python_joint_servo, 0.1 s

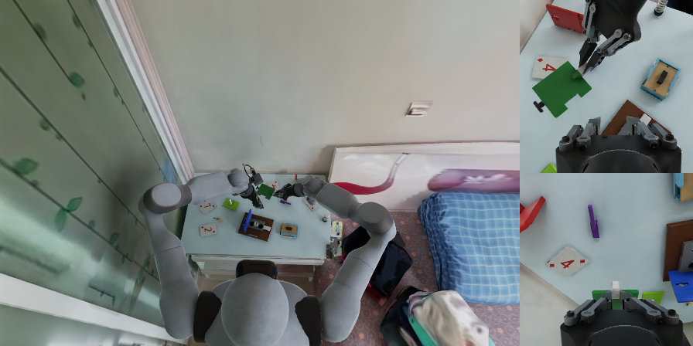R joints 32 58 -94 72 -99 13 23, 636 -57 112, 29 59 -76, -90 44 0, 12. L joints -49 -67 103 -84 -94 36 19, 551 12 153, 12 -33 -94, -91 -41 3, 39. Camera -103 -24 1396, 56 3 -83, 3 -100 -2
right.servo_j([0.554, 1.006, -1.644, 1.259, -1.720, 0.221, 0.394])
right.gripper.move(0.012)
left.servo_j([-0.858, -1.174, 1.802, -1.458, -1.646, 0.633, 0.335])
left.gripper.move(0.039)

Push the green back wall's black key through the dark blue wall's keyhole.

right.gripper.move(0.000)
left.servo_j([-0.869, -1.136, 1.805, -1.555, -1.829, 0.598, 0.093])
